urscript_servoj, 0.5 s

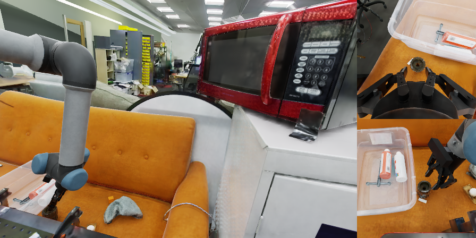R joints -200 12 90 -171 -72 -135, 387 82 106, -22 41 -88, 93 37 -6, 54. Camera -121 -559 788, 93 17 -34, 21 -98 8
servoj([-3.4941, 0.2176, 1.5774, -2.9878, -1.2519, -2.3546])
rq_move(94)

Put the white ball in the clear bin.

servoj([-3.5012, 0.2107, 1.5760, -2.9774, -1.2595, -2.3725])
rq_move(93)
